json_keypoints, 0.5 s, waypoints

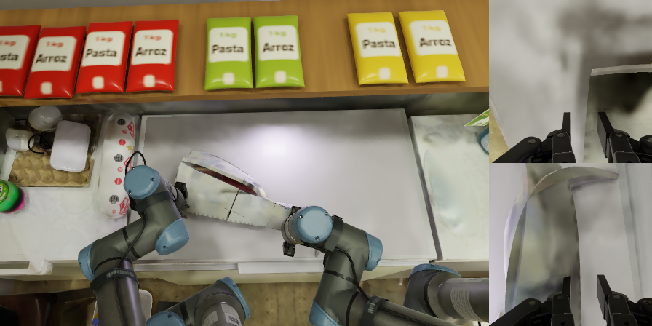R 285 6 108, 13 8 -99, -98 16 -12, 26. L 332 316 114, 5 -11 -99, 99 -14 6, 27. Camera 78 93 1122, 38 5 -92, 6 -100 -3
{"right": {"points": [269.2, -3.4, 226.3, 307.6, 2.2, 110.5, 262.4, 9.4, 105.0]}, "left": {"points": [325.8, 328.9, 233.1, 354.8, 312.9, 115.4, 308.6, 319.3, 112.4]}}

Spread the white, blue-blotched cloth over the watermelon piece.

{"right": {"points": [265.8, -5.0, 241.7, 304.5, 0.5, 125.9, 258.2, 7.9, 120.4]}, "left": {"points": [323.5, 330.1, 248.0, 352.9, 314.0, 130.4, 305.9, 320.5, 127.4]}}
